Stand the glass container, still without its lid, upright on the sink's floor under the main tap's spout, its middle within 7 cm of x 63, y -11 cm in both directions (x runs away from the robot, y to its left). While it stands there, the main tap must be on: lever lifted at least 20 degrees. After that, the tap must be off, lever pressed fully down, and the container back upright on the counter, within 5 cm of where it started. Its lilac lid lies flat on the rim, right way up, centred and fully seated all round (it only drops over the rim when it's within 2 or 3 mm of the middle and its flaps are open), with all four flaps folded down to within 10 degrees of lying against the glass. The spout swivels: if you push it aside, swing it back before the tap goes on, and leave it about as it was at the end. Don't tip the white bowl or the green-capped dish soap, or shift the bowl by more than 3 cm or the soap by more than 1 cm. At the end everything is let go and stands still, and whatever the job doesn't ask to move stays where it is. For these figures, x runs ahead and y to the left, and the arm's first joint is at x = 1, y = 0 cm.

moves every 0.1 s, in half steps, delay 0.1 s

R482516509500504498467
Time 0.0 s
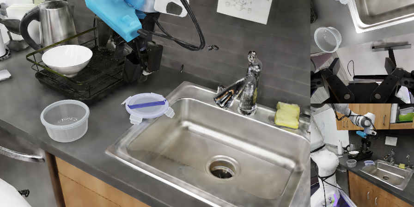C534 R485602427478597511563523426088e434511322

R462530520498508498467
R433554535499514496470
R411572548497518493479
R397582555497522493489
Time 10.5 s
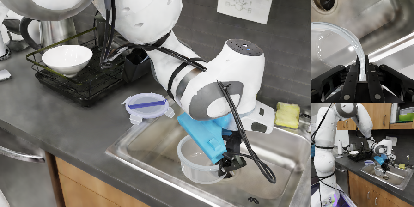C534 R542659405498600507546507411011e467521350

R575504549505492507490
R571522549505492507490
R565538550505492507490
R566550554505492507490
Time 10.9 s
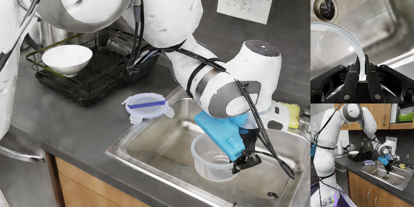C534 R552663410498600506548507412011e474527354

R555568546505494507490
R542580540507496507490
R531588532507496505490
R526564527508496503490
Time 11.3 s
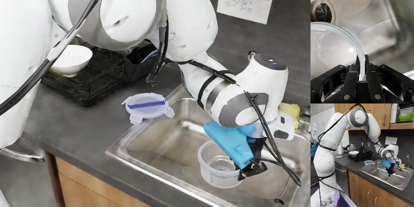C534 R557674413496600505548506413011e481534360

R522560526510496504490
R520552528510496504490
R520548528510496504490
R518544527510498504490
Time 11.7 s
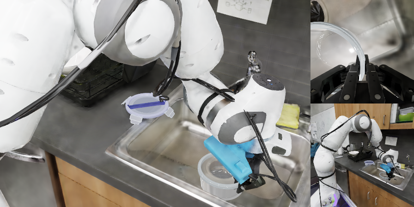C534 R557685413496600504549506413011e486541364

R518528525510498502490
R518522525512498502490
R516516525512496502490
R516514525510496504490
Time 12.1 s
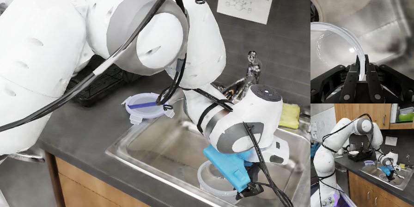C534 R558692413496600504549506413011e488545366

R514510523510498504490
R514510523510498504490
R514510523510498504490
R514510523510498504490
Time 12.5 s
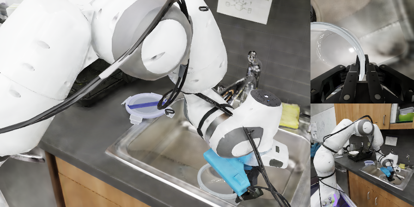C534 R558694414496600504549506413011e490547366

R512516522510498504490
R511514520510498504490
R509514520510498504490
R509514518508498503490
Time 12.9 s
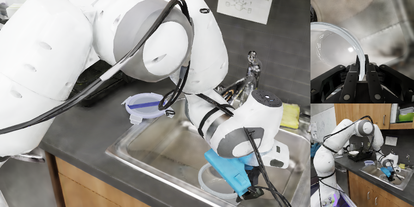C534 R559695414496600505549507413011e490548366

R507512517508498503490
R507512517508498503490
R507512517508498503490
R507512515506498503490
R507508509
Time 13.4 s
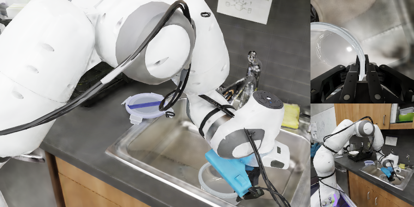C534 R559695415495600507549509413011e491549366

R503506505
R498506502
R496506499
R494506497
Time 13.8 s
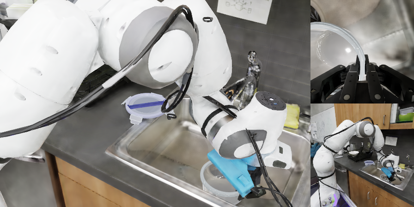C534 R561696417496600509550510414011e492550366

R494506497
R492506497500500502534
R492506497500500502534
R494504497500500502533
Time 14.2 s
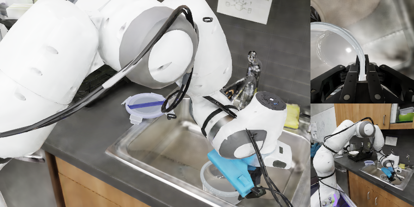C534 R560696417495599509550510414016e492550366

R498498498500500500524
R505458497500500500515
R507424495500500500507
R506382491502498498513
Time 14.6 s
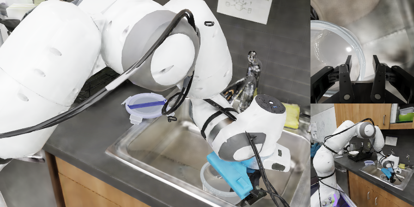C534 R560697417495599509549510414045e492550366

R499348484500498498513
R493328481506492491513
R484320475511486486505
R474322473514482480500
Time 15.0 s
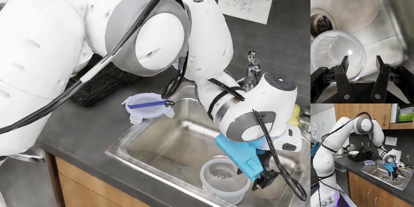C534 R565679419499599513551512415058e487542362

R468328472516480478500
R469332480519480475500
R470336487521478473500
R473342502523478472500
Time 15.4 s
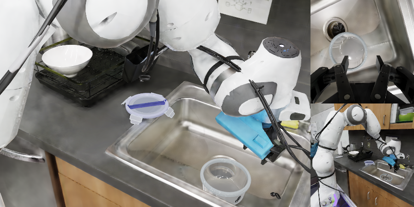C534 R566655419508597522561513422057e477529353

R475346516523478470500
R479360539524476468500
R480372559524476466500
R482400570522478469500
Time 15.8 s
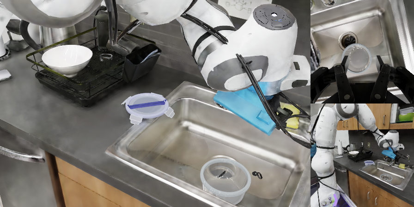C534 R566633426518591537572513432057e467521347

R486426571517482472500
R490444567514484476500
R498456573514486476500
R503460580514486478500
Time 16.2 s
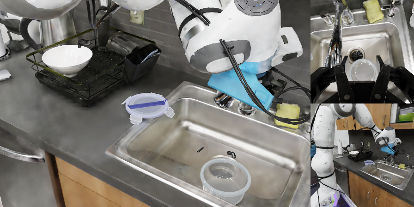C534 R565622438525584548580510440057e463519347

R507466588514488478500
R510470593514488480500
R514474598514488480500
R516474598516488480500
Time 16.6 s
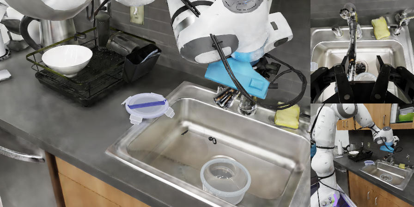C534 R564616451530577556584506447057e465520349

R519480601516488478500
R524484597516488478500
R524492575511490484500
R526500561506494489500
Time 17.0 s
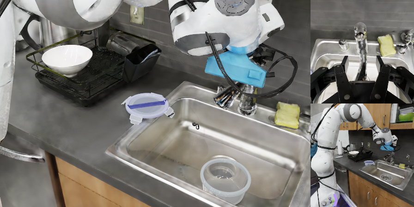C534 R565614465532570564588502453057e470524354

R530506552503498492500
R522502536
R520506538
R516510535499500494500
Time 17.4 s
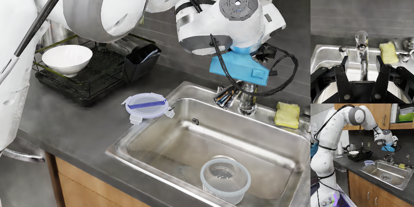C534 R568615471532567567589503454057e475528357

R517510533497500493500
R514508525497500493500
R512506522
R511504520
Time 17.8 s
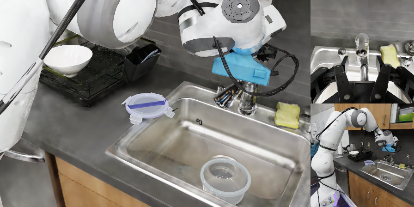C534 R570617475532567567590502456057e477531359

R511504520
R511504520
R510506522
R509504520
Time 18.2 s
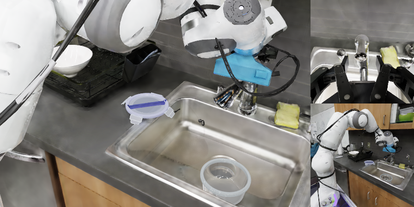C534 R571618477532567567590501456057e479533361

R507502515
R504498511
R503496509
R501494506
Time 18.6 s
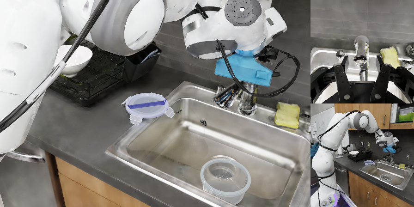C534 R572620479532567567590501456057e480534362

R501494506498504498460
R499496506498504498460
R497498504500504500460
R500498500500502500460
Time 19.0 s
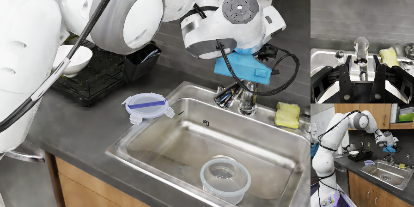C534 R572619480534567566589500455040e479535363

R501500496500500502464
R503500494500500502473
R501500494500500502475
R501500494500500502475
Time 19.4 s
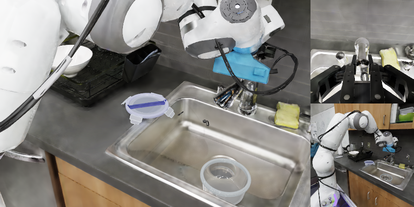C534 R572619480534567566589500454025e479535363

R501500494500500502475
R501500494
R501500494
R501500494
R501500494
R501500494
R501500494
R501500494
R501500494
R501500494
R501500494
R501500494
R501500494
R507486507
R512472522
R518462538
R526452551
R529450558
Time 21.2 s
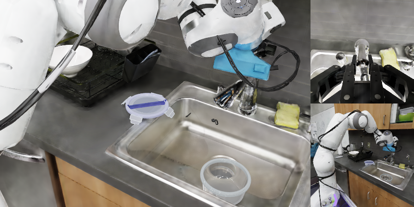C534 R572617481534568565589500454025e478535365

R530454560
R526464551
R524468547
R521472542
